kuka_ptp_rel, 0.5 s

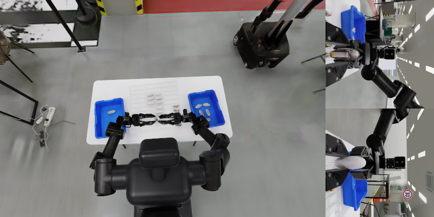R joints -30 -32 61 -60 -47 -37 64, 378 -12 163, -1 100 -1, 100 1 -1, 22. L joints -12 24 -23 -73 24 -18 -76, 379 25 181, 2 -100 -2, -100 -2 -1, 32. Camera 6 -22 1328, 37 -2 -93, -5 -100 0

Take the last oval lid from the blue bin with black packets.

R: PTP_REL {A1 -3.47, A2 -10.63, A3 2.82, A4 -15.76, A5 7.39, A6 13.43, A7 -10.06}
R: GRIP(0.0)
L: PTP_REL {A1 -1.67, A2 9.92, A3 1.63, A4 -7.49, A5 -2.07, A6 11.23, A7 1.29}
L: GRIP(40.4)
